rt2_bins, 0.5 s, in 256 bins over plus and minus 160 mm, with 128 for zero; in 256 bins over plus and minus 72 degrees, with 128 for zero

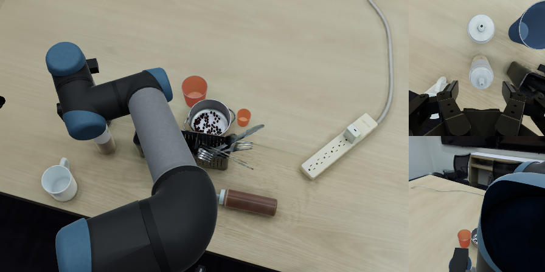R 361 537 191, 0 0 -100, 57 -82 0, 64. Camera -26 52 1360, 36 17 -92, 42 -91 0

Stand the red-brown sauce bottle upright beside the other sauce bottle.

0 126 124 127 127 127 130 62
